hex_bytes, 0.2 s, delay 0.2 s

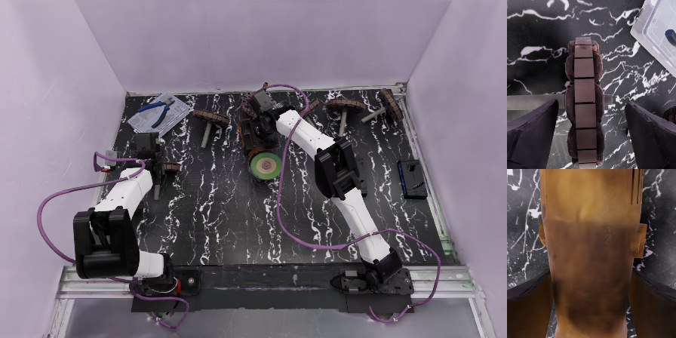R -21 919 623, -35 90 26, 91 27 31, 66. L -354 850 526, -51 69 51, 12 -54 84, 65. Camera 951, -3 86 51, 100 3 0

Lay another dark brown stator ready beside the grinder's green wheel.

8027F9803800800800B8276A76778E8927968651D3
